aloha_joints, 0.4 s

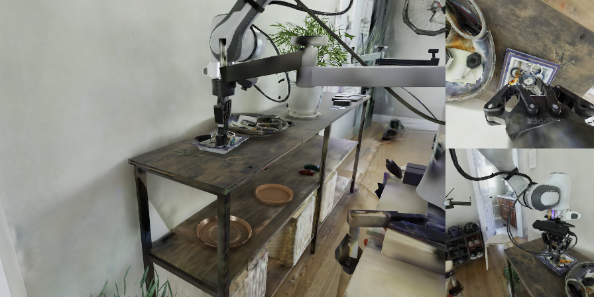R joints 1 30 -4 -111 3 141 -27, 622 -30 62, 0 0 -100, -36 93 1, 44. Camera 68 758 322, 55 -77 -32, -82 -58 0
[0.018, 0.519, -0.072, -1.930, 0.054, 2.465, -0.468, 0.50]

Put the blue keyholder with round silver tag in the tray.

[0.031, 0.408, -0.086, -1.921, 0.044, 2.342, -0.461, 0.50]
